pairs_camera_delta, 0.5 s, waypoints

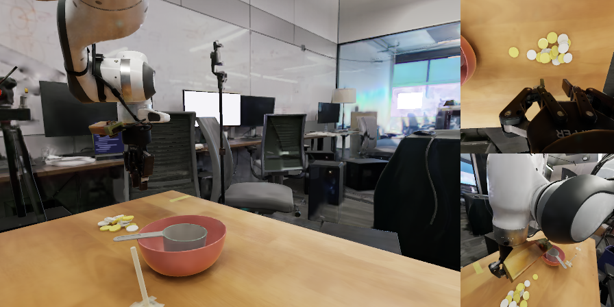R -251 87 755, 1 99 13, -70 -9 71, 39. Camera 285, -2 -99 -14

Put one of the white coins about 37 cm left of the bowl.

position x=+2 y=+47 z=-52 rotation rx=-0.6 ry=-37.0 rz=-5.1 grip=-1
